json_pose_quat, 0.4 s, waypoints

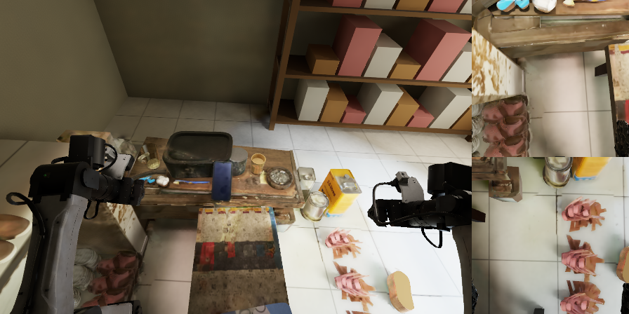R 276 -367 584, 46 3 -89, 4 -100 -2, 94. L 279 373 592, 49 1 -87, -2 -100 -2, 94. Camera -65 56 1132, 69 2 -72, 7 -100 4
{"right": {"position": [0.276, -0.367, 0.584], "rotation": [0.012, -0.971, -0.018, -0.239], "gripper": 0.094}, "left": {"position": [0.279, 0.373, 0.592], "rotation": [0.009, -0.968, 0.011, -0.251], "gripper": 0.094}}

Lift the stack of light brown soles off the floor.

{"right": {"position": [0.267, -0.392, 0.551], "rotation": [0.011, -0.973, -0.007, -0.231]}}
